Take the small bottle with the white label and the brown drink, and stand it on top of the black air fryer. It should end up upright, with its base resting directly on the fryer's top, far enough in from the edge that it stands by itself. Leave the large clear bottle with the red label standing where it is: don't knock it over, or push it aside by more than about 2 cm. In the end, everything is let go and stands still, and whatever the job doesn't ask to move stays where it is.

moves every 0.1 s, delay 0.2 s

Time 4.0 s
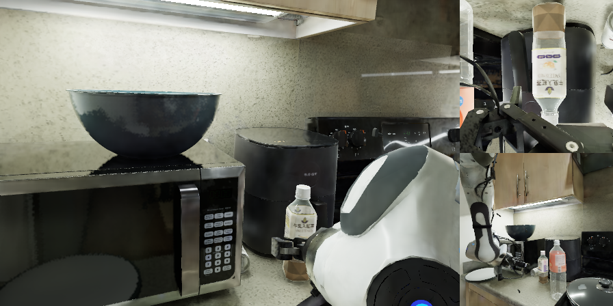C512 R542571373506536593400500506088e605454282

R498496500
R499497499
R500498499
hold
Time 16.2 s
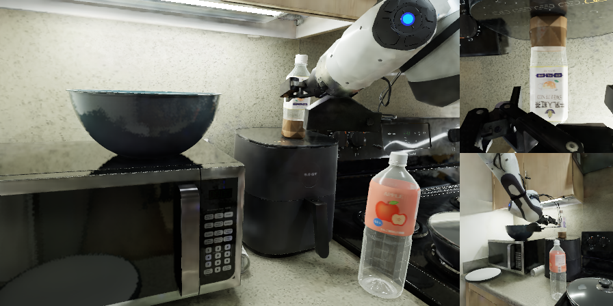C512 R547507423492528596400499492088e616450278

R505487488
R504487490
R504488493
R504489495
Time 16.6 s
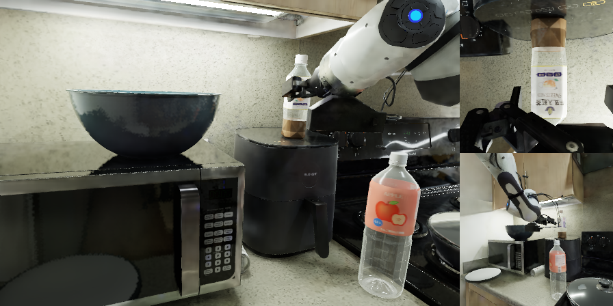C512 R547506420493528596400499493088e617450275

R503489496
R503489497
R503490497
R503493498
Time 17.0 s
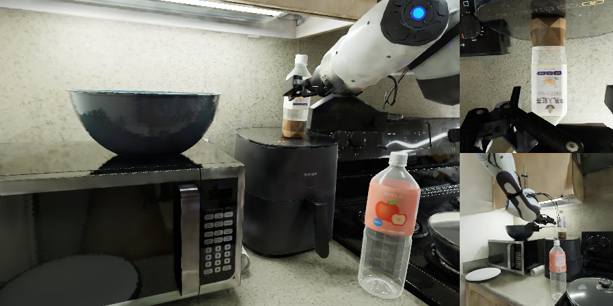C512 R547505420493528596400498493088e617450274

R503497499
R503499500
R502501501
R500501502
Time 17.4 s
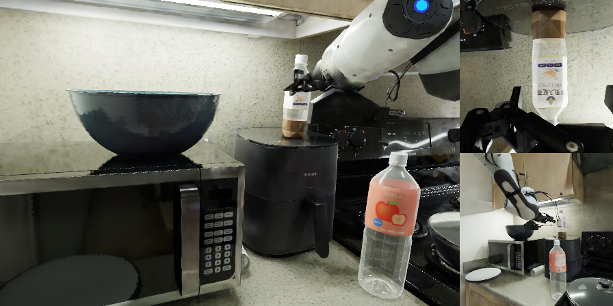C512 R548503419494527596400498494088e617449273

hold
R498501501
R498501501
hold
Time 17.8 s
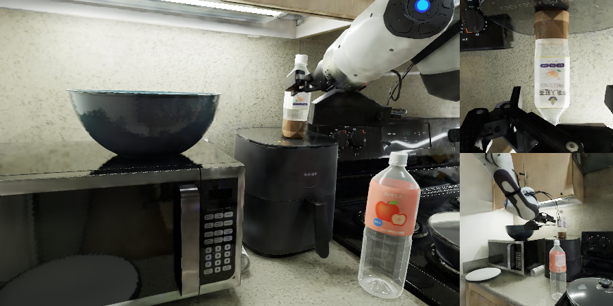C512 R548503419494527596400499494088e617449273

hold
hold
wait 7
R499498501
R499498501
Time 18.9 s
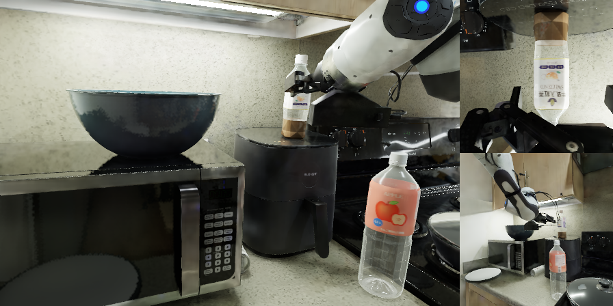C512 R548504419494527596400499494088e617449273

R499498501
R499498501
hold
hold
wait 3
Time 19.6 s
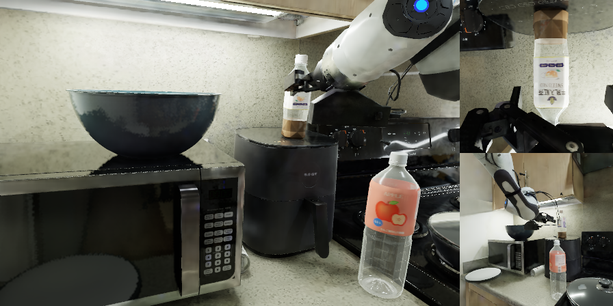C512 R548503419494527596400499494088e617449273

hold
hold
hold
hold
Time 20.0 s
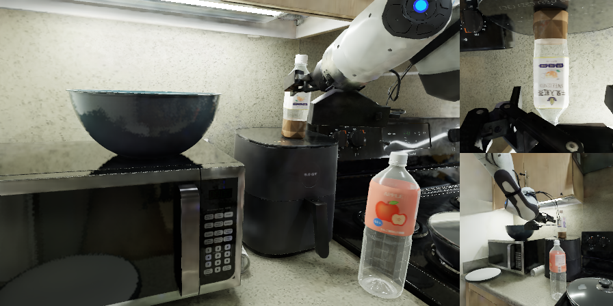C512 R548503419494527596400499494088e617449273

done
